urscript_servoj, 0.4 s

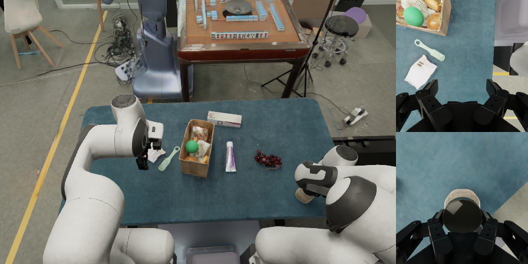R joints -3 -14 -38 -167 -20 154 -20, 276 -448 95, 0 0 -100, -72 -69 0, 61. L joints 0 -41 0 -154 -1 112 45, 327 249 303, -1 -2 -100, -100 -1 1, 85. Camera -125 45 1134, 57 1 -82, 0 -100 -1
servoj([-0.0484, -0.2480, -0.6592, -2.9074, -0.3528, 2.6888, -0.3543]) # right
rq_move(73) # right
servoj([0.0000, -0.7096, 0.0078, -2.6847, -0.0129, 1.9616, 0.7844]) # left
rq_move(0) # left

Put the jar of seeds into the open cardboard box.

servoj([-0.0658, -0.3009, -0.6429, -2.9027, -0.3732, 2.6313, -0.3394]) # right
rq_move(193) # right
